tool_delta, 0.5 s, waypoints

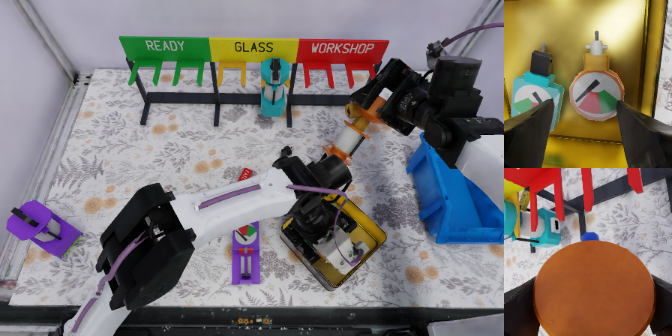R 257 501 447, -22 48 85, 84 54 -10, 87. L 149 666 208, 44 85 -30, -78 20 -60, 65. Camera 708, 0 87 50, 100 -1 0

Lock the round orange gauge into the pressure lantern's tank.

R500500500500500500460 L501506495502499498501
